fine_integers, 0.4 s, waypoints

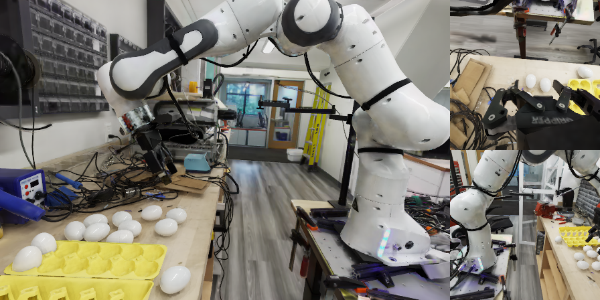R 565 -45 143, -50 -5 -87, -9 100 0, 88. Camera 391 575 366, 4 -98 -20, -100 -5 6
56540,-4536,14310,1173,-26153,354,8800

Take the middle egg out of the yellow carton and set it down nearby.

done
